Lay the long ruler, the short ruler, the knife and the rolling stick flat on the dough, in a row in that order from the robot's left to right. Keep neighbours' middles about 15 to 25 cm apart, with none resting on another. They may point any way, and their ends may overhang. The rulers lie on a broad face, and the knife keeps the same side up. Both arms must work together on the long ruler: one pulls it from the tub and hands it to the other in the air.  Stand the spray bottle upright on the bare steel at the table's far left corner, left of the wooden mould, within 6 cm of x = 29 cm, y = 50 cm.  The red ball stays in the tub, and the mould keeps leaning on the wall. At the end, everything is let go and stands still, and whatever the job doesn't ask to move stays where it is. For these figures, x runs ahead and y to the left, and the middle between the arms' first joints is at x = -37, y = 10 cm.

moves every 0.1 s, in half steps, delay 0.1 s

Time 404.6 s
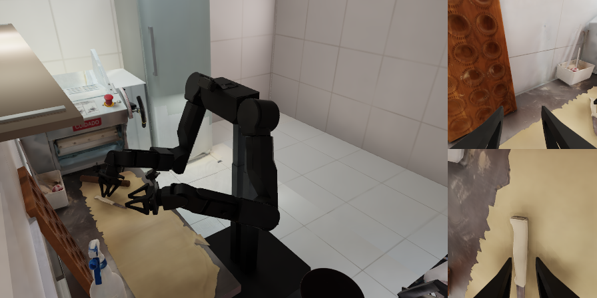C529 R378715527471588461539548579028e443700585 L425667456400508495495500600044e544693467

R502438516488502518508e490502537
R490426508484500528508e490500532
R484420499481498531519
R487420491477498530515
R488434492477500523509
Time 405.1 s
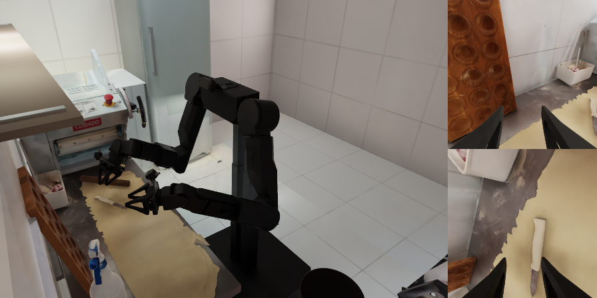C529 R375699530454575453528563573045e444701589 L425667456400508495495500600044e544693467

R495450489482500516500
R507476483488498507500e501500503
R512496486494498498500e494498508
R510504492
R510504490
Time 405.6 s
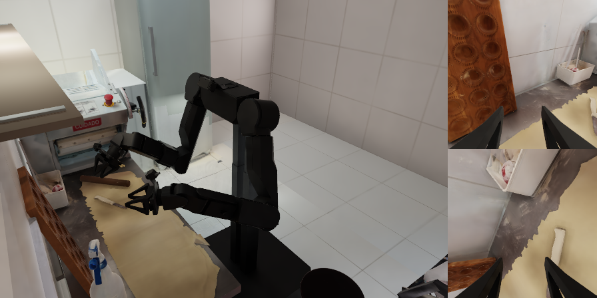C529 R372690529445564446521572566049e446701588 L425667456400508495495500600044e544693467

R508504491
R508504491
R506502495
hold
hold
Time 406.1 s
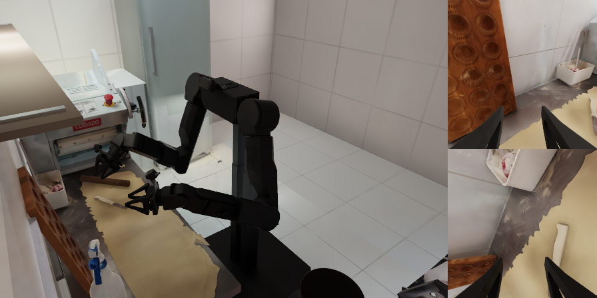C529 R373691528447565445521573566049e446701588 L425667456400508495495500600044e544693467

hold
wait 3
R496500502e500500500
R485498504501502506500e498500499
R468496512505504511500e494498498
R452494518510504514500e491496496
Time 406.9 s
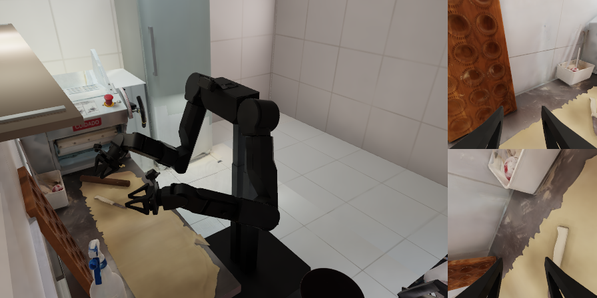C529 R372690528445563446518573566049e445701589 L425667456400508495495500600044e544693467

R430494528514506519500e485492494
R416488530513508523500e480490494
R410480533516508526500e476488493
R407480533518508527500e475486490
R405478532516506530500e475486490
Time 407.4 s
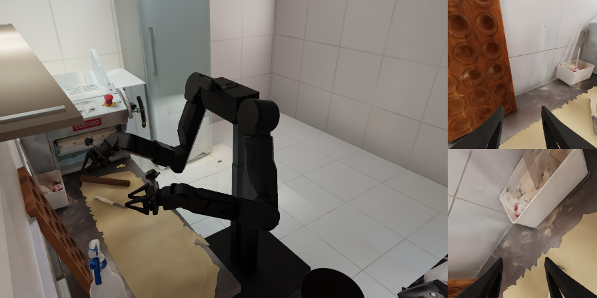C529 R356686533430555454504567574049e443700588 L425667456400508495495500600044e544693467

R405478532517504531500e475486490
R407480533519504530500e472484491
R409478527517502528500e469482489
R413478521516498530500e470482487
R421482516514494529500e472482488
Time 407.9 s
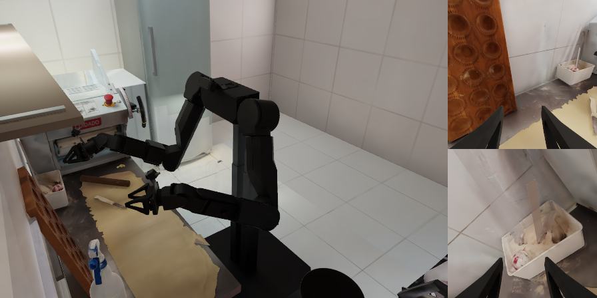C529 R335678539415536461484552584049e437697587 L425667456400508495495500600044e544693467

R429488512512492525500e473482489
R436488509509492523500e473480489
R444488501506488523500e472480488
R453490495504486522500e475480488
R460496492502486518500e476480489
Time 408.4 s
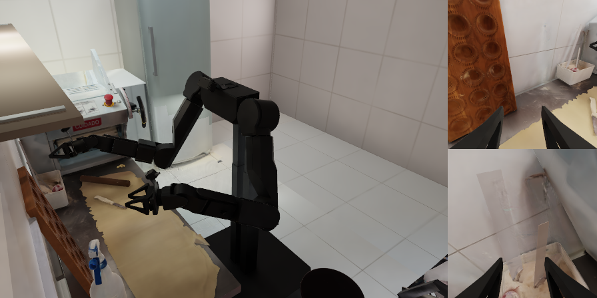C529 R321671539413515453461537584049e432693585 L425667456400508495495500600044e544693467

R470498487499484516500e476482489
R477496484497484512500e478482490
R483498486496486509500e480484491
R486496485495486511500e481484492
R490496486494488508500e484486492
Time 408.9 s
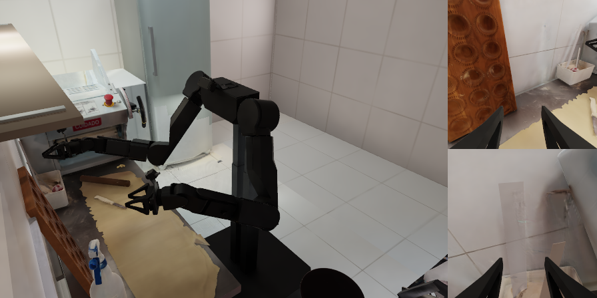C529 R318668534420500440442529576049e428690583 L425667456400508495495500600044e544693467

R491498489495490504500e487488491
R494496491497492505500e488490492
R492498497e492492494
R493502500e493494495
R494500498
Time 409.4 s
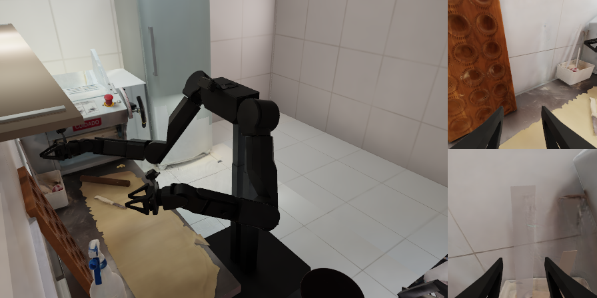C529 R318668532425494434435528571049e426688582 L425667456400508495495500600044e544693467

R494498498
R494500498
R494498498
R497498498
hold
hold
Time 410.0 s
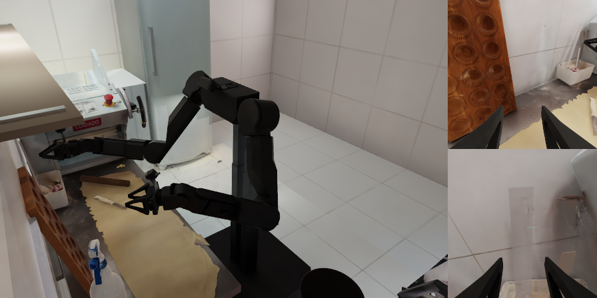C529 R317667532425494435436528571049e425687582 L425667456400508495495500600044e544693467

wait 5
R487500484
R473498469
R462496460
R458498462
R459504467
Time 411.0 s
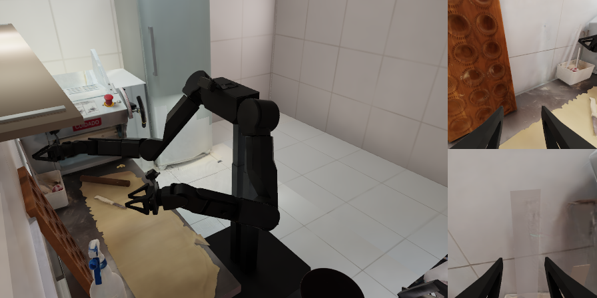C529 R312666526425492435436529571049e420683580 L425667456400508495495500600044e544693467

R463508470
R479510481502498497495
R492510494502498497495
R498510503503500499495
R497508505503500499495
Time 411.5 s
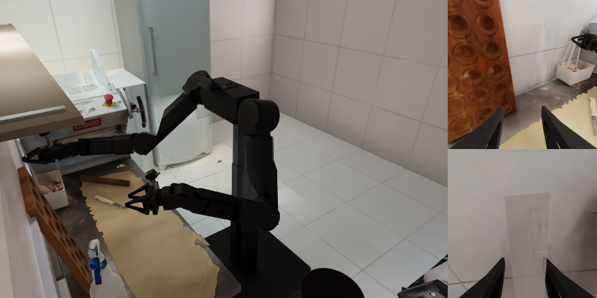C529 R306666521425493434435529570044e413675580 L425667456400508495495500600044e544693467

R497506505503500499495
R495504507503500499495
R495500507503500502495
R495498507503500502495
R499492504503500502495
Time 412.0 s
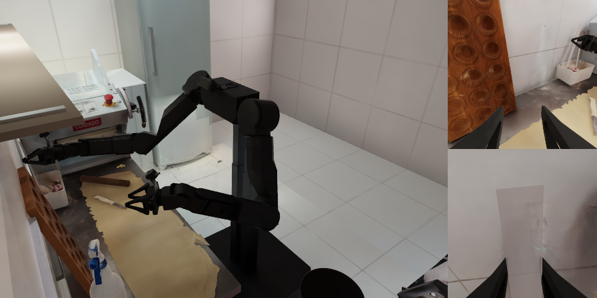C529 R306667521425494434435529570036e413675580 L425667456400508495495500600044e544693467

R502482501501502503495
R504470501499502504495
R504458501498500506509
R499450504500500507500 L482500519501504498500
R497442505 L466500540502508497500
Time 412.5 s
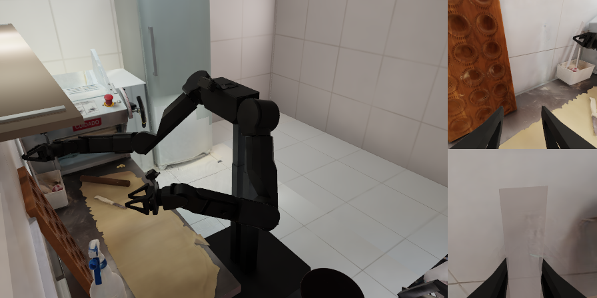C529 R305664522425495434435527572035e413675580 L425667456401509495495500600044e543693467

R495434504498502506500 L449500560502512497500
R494434505495502507500 L443492558501510498500
R495442504497500505500 L444496554502510497500
R499462502 L464504531502506497500
R507458500 L464504528502506497500
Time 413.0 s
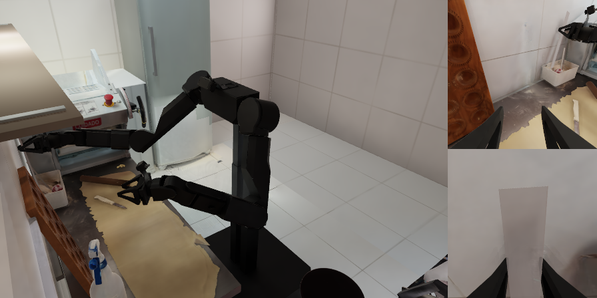C529 R304653523425495434435524572036e411672579 L415666470401510505505497600044e533695470

R514450497 L456506536502506494500
R516432498495502504500 L440502556502508497500
R515446489494500505500 L459500540501506498500
R535450478494494505500 L462506535502506494500
R551460479497492501500 L456506536502506494500
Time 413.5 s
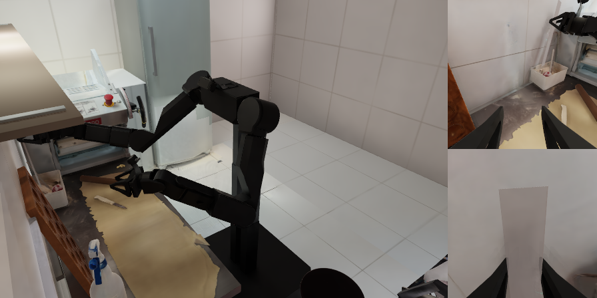C529 R305644524425495434435523573036e411671577 L406666481401512511510495599044e523695473

R562450480498492503500 L441500554502510497500
R545472484498494503500 L459504540502508497500
R548494489499492502500 L460508533499506494500
R561510488503486499500 L455510537500506493500
R576512484502484501500 L441502559502510494500
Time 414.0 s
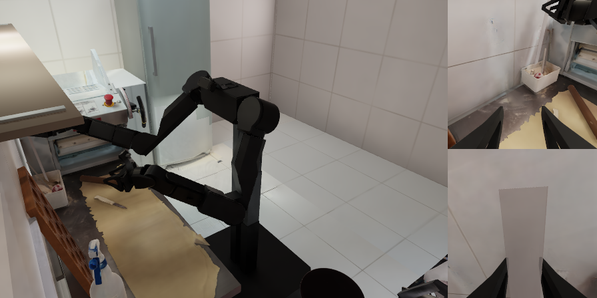C529 R315637521430497429430522568036e415674572 L397666490403514517516494598044e513694475

R555508484499490502500 L459500540502508497500
R551504489499492502500 L460506531501506496500
R564506488503488499500 L453512533502506494500
R576508484502486501500 L438506555502510494500
R553508486499490502500e528528505 L456504540501508496500
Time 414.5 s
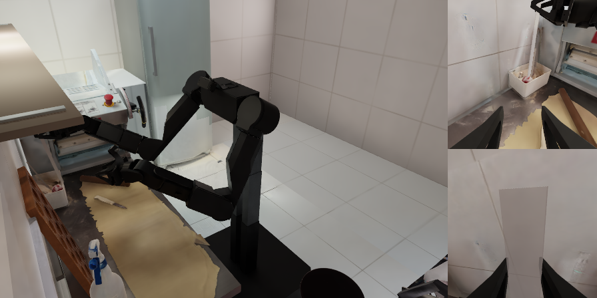C529 R329639518438500421423519561036e421680571 L387665501404517524523491597044e502692479

R551508489500490500500e524526511 L455510527499506497500
R559510485504488501500 L450518519501504496500
R557506491503490502500 L445516528500506493500
R550504491501490503500 L453508526499506497500
R542502485499492502500e517518511 L468510512
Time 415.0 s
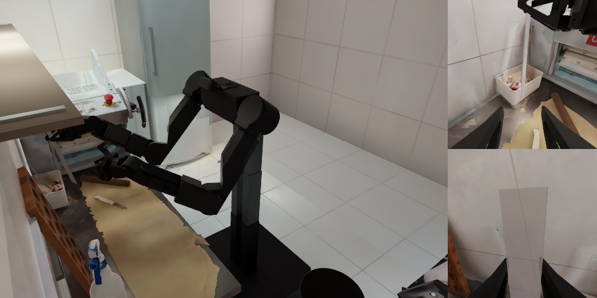C529 R340641517445503417418518555036e426685572 L376666510406518530529489595044e492688482

R537506484500494500500e514516515 L472516505501502496500e480476484
R532508488503494502500 L473512508e479472481
R528504495500494500500 L476510503
R525502495 L480512494
R523504494501496503500 L483518493499500494500
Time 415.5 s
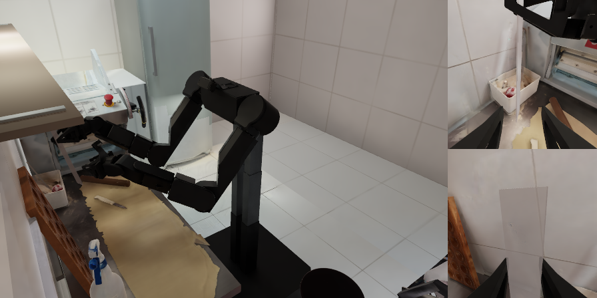C529 R346641514449503414416518551036e429687573 L371667513407518533531489594044e487684481

R523506494e505512521 L481510499e484478484
R523504494500496500500e503512524 L479504503e481476485
R522508496503494502500 L484506502
R509502508 L491512489
R505500506 L494510491
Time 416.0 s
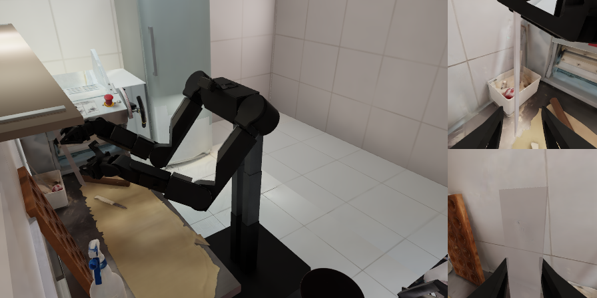C529 R350642513452504413414518548036e429689575 L368668514408519533532489594044e484681479

R508502503 L496506492
R508502503 L496506492
R506502502 L497504493
R504502501 L499502494
hold
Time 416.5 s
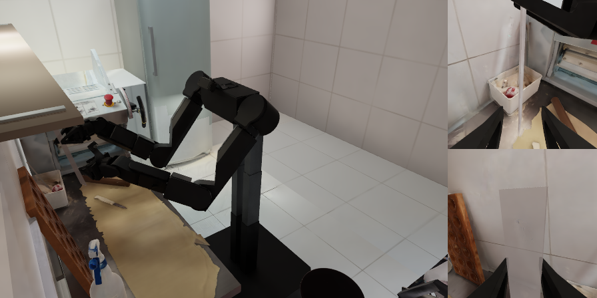C529 R350642513452504412414518548036e429689576 L367668514408519533531489594044e484680479

hold
hold
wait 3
R499500502500502500490 L481504506500502500488
L462508513500502500488
L453512516501500498494
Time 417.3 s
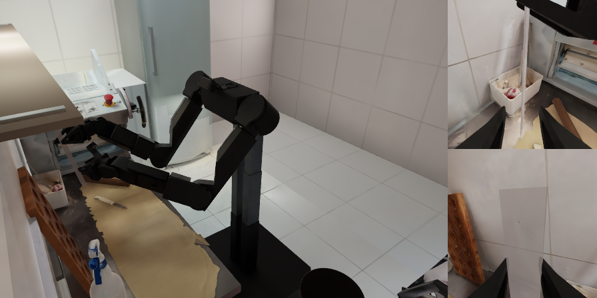C529 R350642513452503412414517548035e430689576 L365669513407519532531489595035e483679479

L454510532
Re495500514 L472510527498502499469e471472504
Re494500515 L487508513498502499469e486478493
L497502505497502501482
L500504493
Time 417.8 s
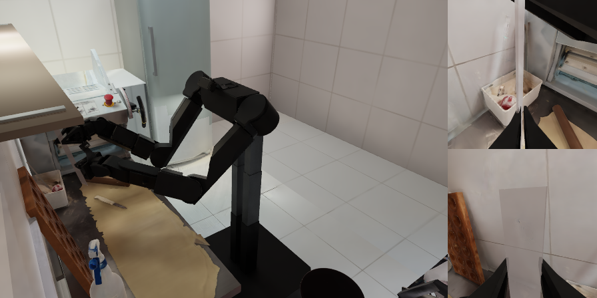C529 R351642513452504412414516548035e429689578 L358670518408519534532488594003e476673480

L500504493
L500504493e499490487
R500500500499500497520 L500504493e498486484
R501500498498500499520e494500515 L501504491
R504498498500498500514e494500515 L500504493
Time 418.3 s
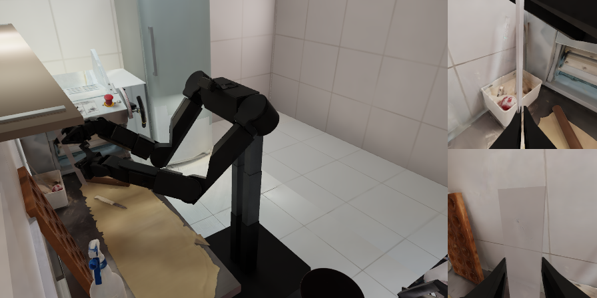C529 R350642513451503413414518548046e429689578 L357670518408519534532489594002e475672479

R503504502
R509498526
R521496543 Le497486486
R502516562498510499493 L520504489505496496499e515502479
R479532566497518498493 L537504477505492493499
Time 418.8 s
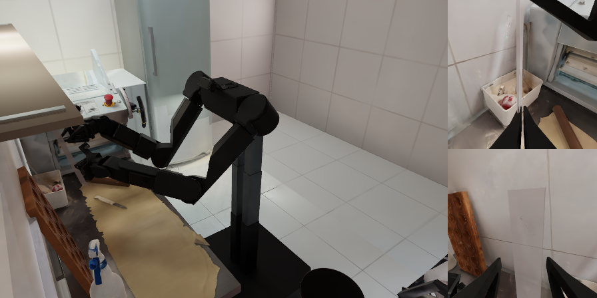C529 R353642517452504412414518548052e430691581 L358671517408520533531487594002e476672478

R476534549498514496500 L539490485511494498499
R467540538499514494500 L551496493517496497499
R455542534497518493500 L561496486519492494499
R449558533500520490500 L570494472521488495499
R450568531501518488500 L571496471521488495499
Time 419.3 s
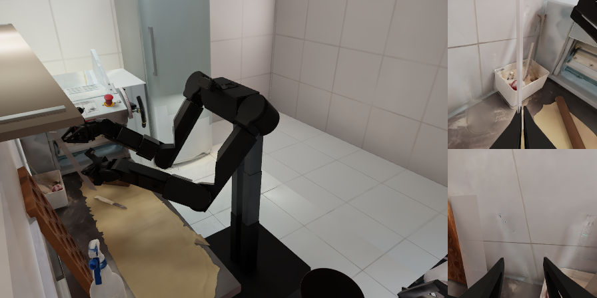C529 R347649527441501419421520558046e434694586 L368674509407525526520478595002e485678474

R448566530498516489500 L571490478519490496499
R445562535498518489500 L571490478519490496499
R464546524501512491500 L546488490513494499499
R466546521501512491490 L547490488514494497499
R458550527498516492490 L556494482518490495499
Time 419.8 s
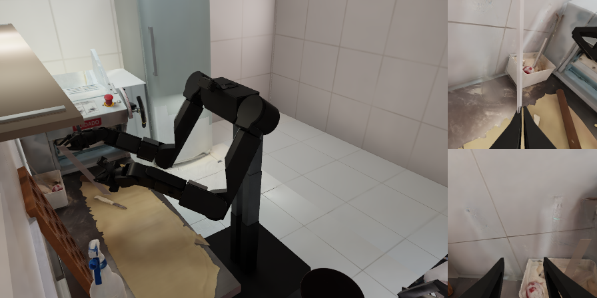C529 R337659534431503428431525567044e435696588 L382676501406529519508465593002e499687473

R449564533498518489494 L572496472521488495499
R444566532498520489500 L572506469520488492499
R444566529498522489500 L568498471521486495499
R447562524498520489500 L562496477521488495499
R444552511496522488500 L562504477522488493499
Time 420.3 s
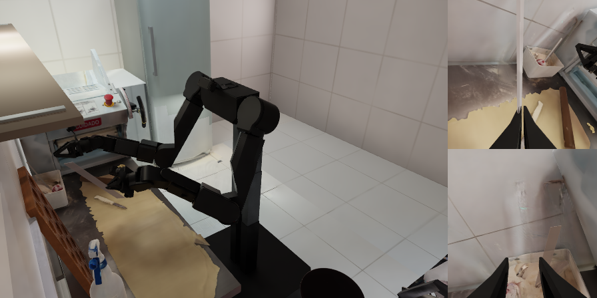C529 R326672540420505440444531577036e434695588 L396679492407535511492451587002e510692473

R436544502495526489500 L560508468524484490499
R454528490496518492500 L545504480519488494499
R466530482497512491500 L540506481519488494499
R467532487497516491500 L543516476526484491499
R478522483496508492500 L550524466528480488499e533524530
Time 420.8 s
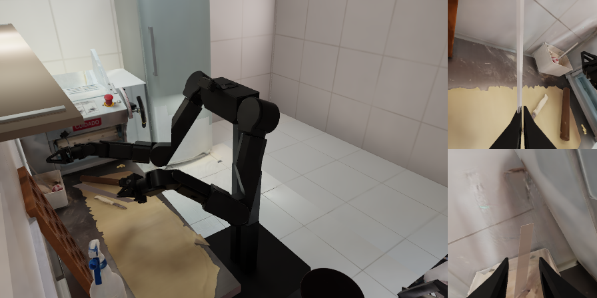C529 R314680544410509457462534586036e430692585 L408684483410543505475439575002e519696476

R493510478496500495500 L550528469529480486499
R502506482 L545522470528478490499
R501504484 L540520477528480490499
R501504484 L540522477530480489499
R501504484 L539520478531480490499
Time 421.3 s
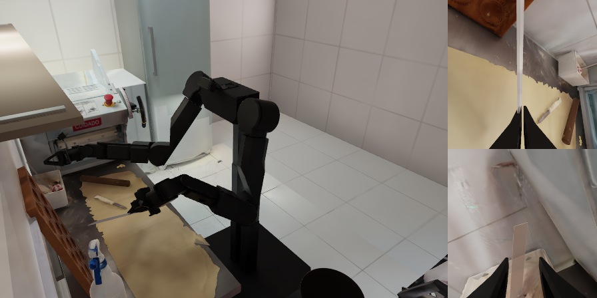C529 R311682544409510459465535587036e429691584 L420694471417556497451430553002e526700480

R502502487 L539520478530480491499
R500500493 L539524478528482490499
L539526478530482489499
L536526476528482488499
L523518487519488494499
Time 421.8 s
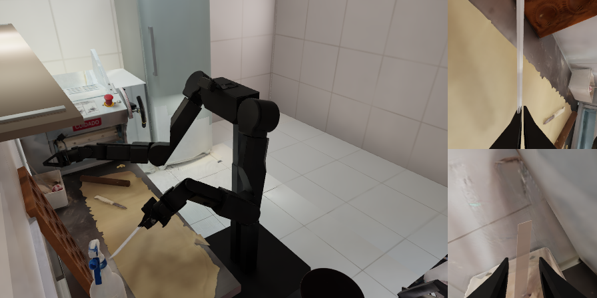C529 R312682542410510458464536586036e429691583 L430700462425566496435428525002e529701481

L518518488516490494499
L523522487517490492499
L522522486516490491499
L519518486513492492499
L513514492509496494499
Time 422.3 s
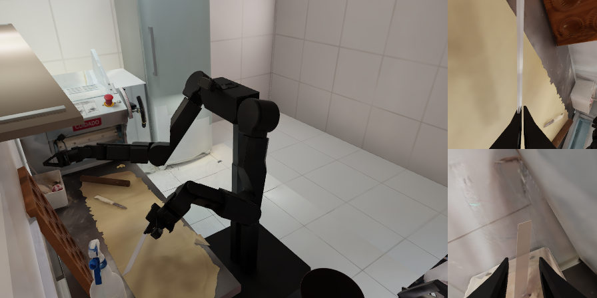C529 R312682542410510458464537586036e429691583 L435704458429571498429430510002e530701481

L510512492508496496499
L511512495509496497499
L511512495509496497499
L512512493509494497499
L512512493509494497499
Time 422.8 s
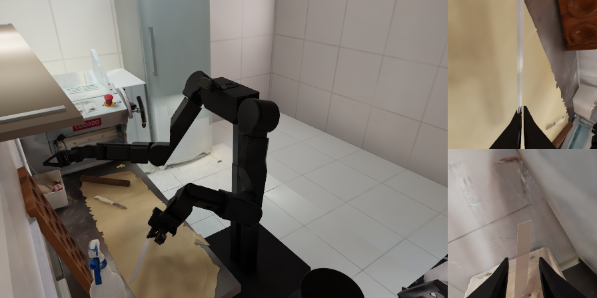C529 R312682542410510458464537586036e429691583 L438707456432573498427432503002e530701480

L507508497507498497499
L503506502
L502504504e498502506
L501504506
L499504504
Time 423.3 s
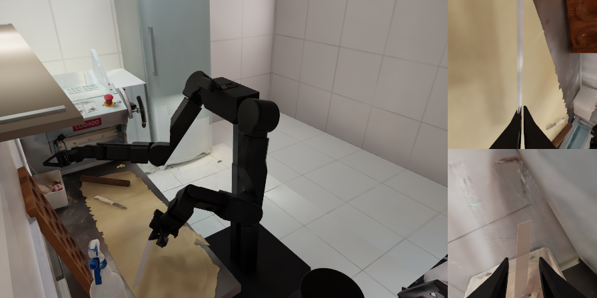C529 R312682542410510458464537586036e429691583 L440708455433575499425433501002e531700480

L496504509
L497502508
L497502508
L495500507
L497500505
L497500505
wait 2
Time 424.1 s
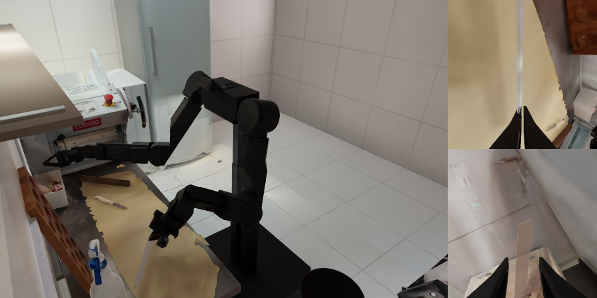C529 R312682542410510458464537586036e428690583 L440708454433575499425433500002e531701480

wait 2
R483502493 L500510500500500500509
R467502487 L500520500
R456506482 L502528501
R456508487 L504534501
R457512500 L504532501
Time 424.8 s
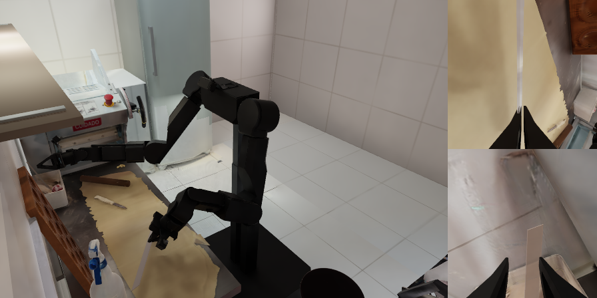C529 R307682536410509457464539585036e424686581 L439711455433574500426433501002e531702482

R462512506 L503530499
R471512504 L504520501
R478510504 L504514501
R483508508506500499495 L501502498500498500520
R487508508506500499495 L498500499500498500520
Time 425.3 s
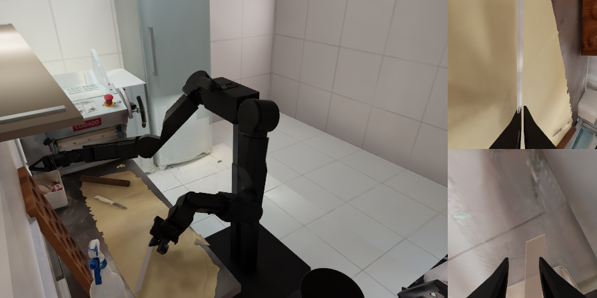C529 R300683533410509457464539585035e416679581 L439715455433574500426433500006e532703485

R490508510503500499495 L500498500500500500513
R493506510503500499495 L501496498
R494506513504502501495 L517490500
R495504511504502501495 L531484497496500499500
R497504508503500499495 L535464495486504500509
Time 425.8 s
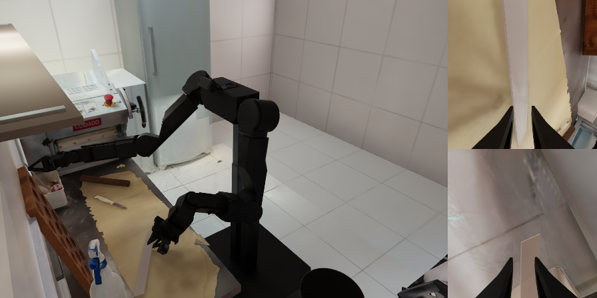C529 R299684534410509458465539585025e415678582 L440715456433574501426433498021e532702484

R495502507503498499495 L537448489476506500509
R500496507503500499495 L532426485464508500526
R503490502502502501495 L526418494461510500522
R507486497498502503495 L516434498470510501513
R503476499501500506495 L513444495474508502500
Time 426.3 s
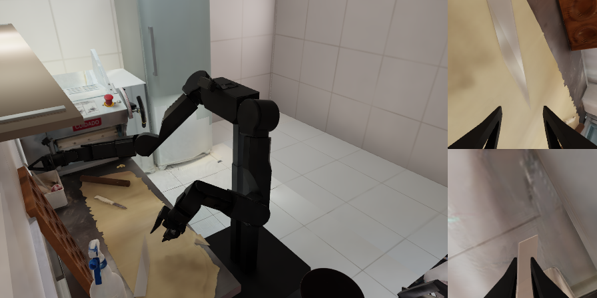C529 R299683535410511458465538586015e414677582 L446704455434575492425435513048e538700478

R500474500504500508495 L512442493474508502500
R499466497507498512495 L510454492479506503500
R495458497505498511495 L506470492486504503500
R497450498507498514495 L505486496493502500500
R497436493508498520500 L505488496493502500500
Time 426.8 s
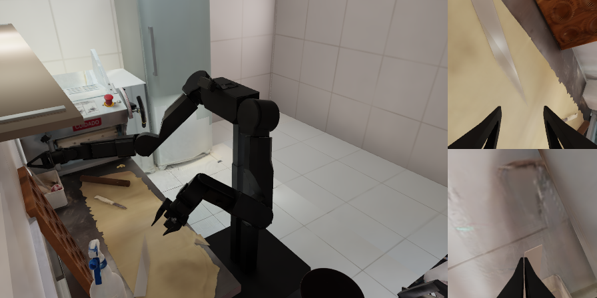C529 R299679534410509457462532587000e414677582 L448698455433573487426437522049e539697473

R499432497506500523500 L505486493492502502500e504498498
R499438504504500522500 L506486492492500502500e504498498
R500450507505500518509 L505492496
R499468512504500512500 L504496498
R498470513502502511500 L502498497
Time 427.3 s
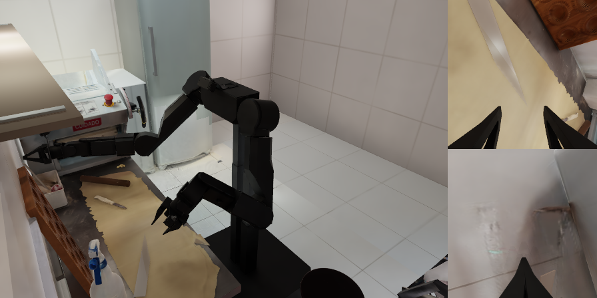C529 R299668531410498456456522587000e413676582 L448696455433573485426437524049e539697473

R498474513500502510500
R500474510502500508500
R499474512503502509500
R498472513502502511500
R499474512502500511500
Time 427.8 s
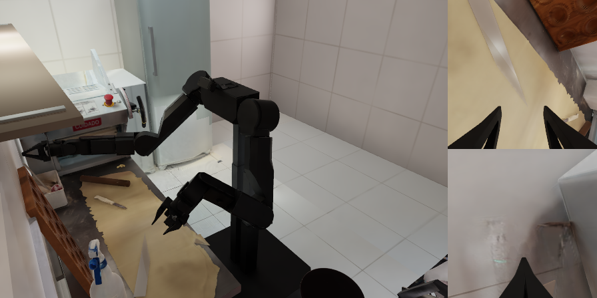C529 R299664531411494455455518587000e413676583 L448696455433573484426437525049e540697473

R498480513502502508500
R498484513
R500488510
R502488508
R500490507
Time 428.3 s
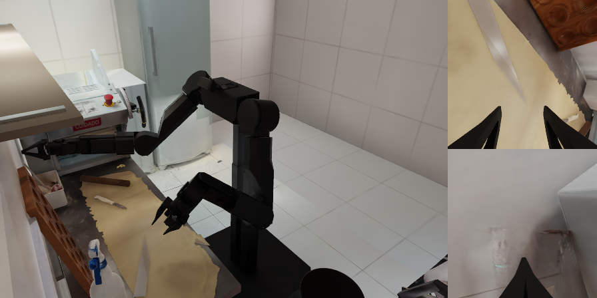C529 R299662532411491455454516587000e413676583 L448696455433573484426437525049e540697473

R500490507
R500496507
R500496507
R499500504
hold
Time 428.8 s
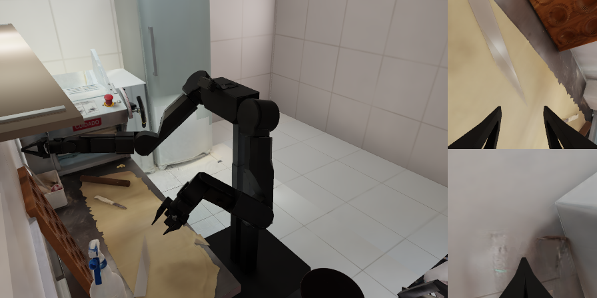C529 R299660532411490456454516588000e413676584 L448696455433573484426437525049e540697473

R500504500
R500504500
R500504500
R500504500
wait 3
R520512506499500494514
R538518511498500492513
R552532516493502488535
R551536513487504484528
R546524497486500488515
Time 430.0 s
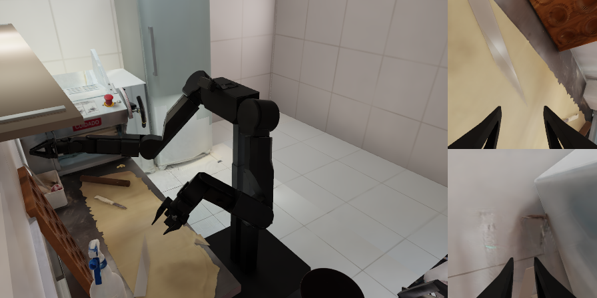C529 R304667539409498458458517589031e418682586 L448696455433573484426437525049e540697473

R524528492487500487500
R503528502489502485500
R500530500489502485500
R502532494490502486500
R503530488492500490500
